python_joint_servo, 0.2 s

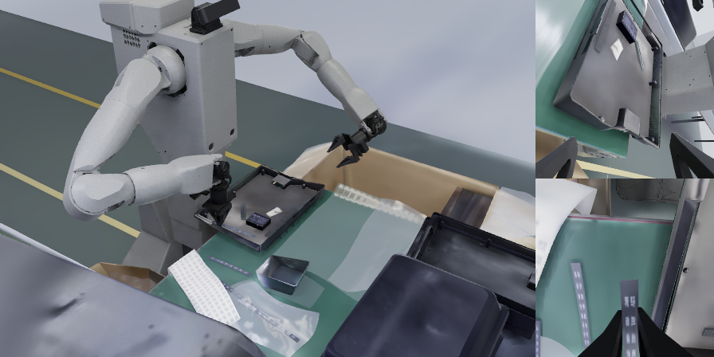R joints -45 -66 88 137 47 19 78, 258 -186 105, 1 -2 -100, -7 100 -2, 11. L joints 40 72 -70 -85 52 33 87, 412 332 137, -40 -83 -40, -56 -13 82, 71. Camera 1219 -1352 1309, -45 69 -56, 83 55 0
right.servo_j([-0.782, -1.159, 1.534, 2.393, 0.825, 0.331, 1.359])
right.gripper.move(0.011)
left.servo_j([0.700, 1.248, -1.221, -1.489, 0.906, 0.579, 1.518])
left.gripper.move(0.071)

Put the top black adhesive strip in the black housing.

right.servo_j([-0.760, -1.070, 1.545, 2.395, 0.827, 0.251, 1.393])
right.gripper.move(0.008)
left.gripper.move(0.072)
